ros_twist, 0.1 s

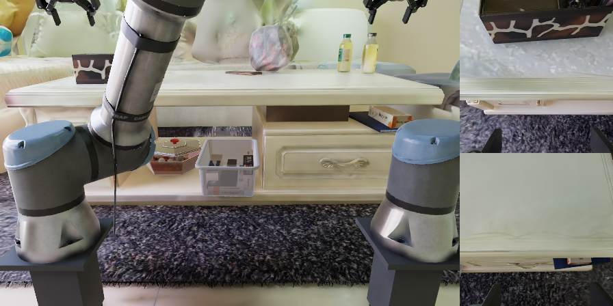R 375 -409 319, 49 0 -87, -1 -100 0, 88. L 368 418 321, 48 3 -88, 1 -100 -3, 88. Camera -554 2 277, 94 1 -33, 1 -100 -1

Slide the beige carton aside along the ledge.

right_twist: {linear: {x: 0.105, y: -0.029, z: -0.153}, angular: {x: 0.06, y: -0.06, z: 0.00}}
right_gripper: {position: 0.088}
left_twist: {linear: {x: 0.000, y: 0.000, z: 0.000}, angular: {x: 0.00, y: 0.00, z: 0.00}}
left_gripper: {position: 0.088}
